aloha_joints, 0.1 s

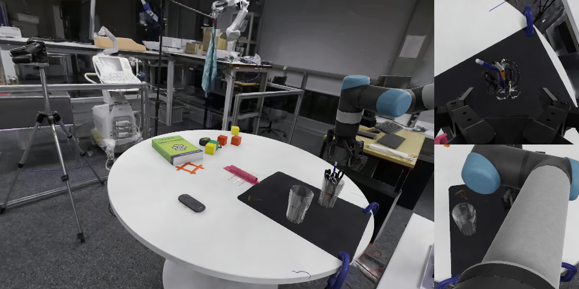R joints -199 -95 122 -117 -101 93, 417 -51 221, -7 -19 -98, -93 38 0, 85. Camera 167 854 548, 66 -65 -38, -66 -74 11
[-3.470, -1.654, 2.129, -2.038, -1.768, 1.629, 1.00]

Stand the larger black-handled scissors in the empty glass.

[-3.468, -1.643, 2.137, -2.048, -1.774, 1.660, 1.00]
